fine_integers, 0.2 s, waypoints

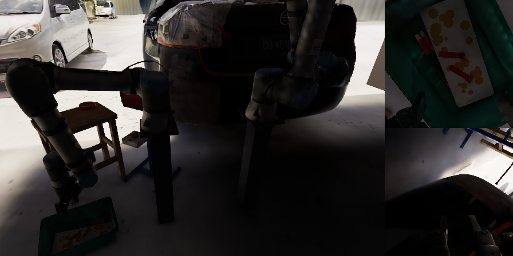R 174 -450 665, 55 59 -59, -11 75 65, 27. L -36 700 217, 0 0 -100, -96 27 0, 84. Camera -888 276 1096, 85 -18 -49, -20 -98 0
17447,-44967,66536,1436,23722,9316,2671,-3567,70035,21704,18970,-25021,77,8414

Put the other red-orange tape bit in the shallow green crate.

17426,-45017,66565,1442,23668,9390,2626,-3613,70241,23560,19009,-24987,8,8417
